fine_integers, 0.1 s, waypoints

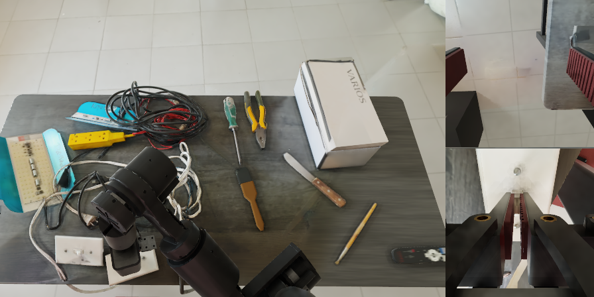R 245 -60 51, -6 21 -98, -95 -32 0, 5. L 371 461 143, -1 -1 -100, 0 -100 1, 86. Camera 174 -272 764, 45 0 -89, 1 -100 0
24465,-5984,5091,-24331,17523,2627,522,37096,46058,14302,31317,-46,-205,8560

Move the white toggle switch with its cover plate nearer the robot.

24505,-6036,4922,-24512,17423,2587,2042,37108,46047,14292,31313,-42,-208,8560
